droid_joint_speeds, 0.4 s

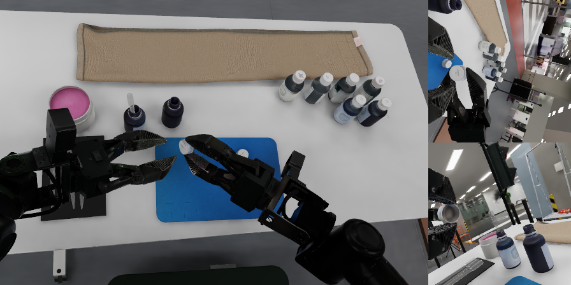R joints 3 -13 30 -97 -117 21 -7, 406 112 182, 59 79 -12, -37 13 -92, 27. L joints -37 70 -79 -95 68 -19 -39, 396 152 190, 30 -92 -25, -88 -37 30, 40. Camera 147 209 855, 36 -20 -91, -8 -98 18

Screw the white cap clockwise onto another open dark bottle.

[0.00, 0.00, 0.00, 0.00, 0.00, 0.00, 0.00, 0.83, -0.03, -0.11, 0.00, 0.00, -0.04, 0.07, 0.09, 0.56]
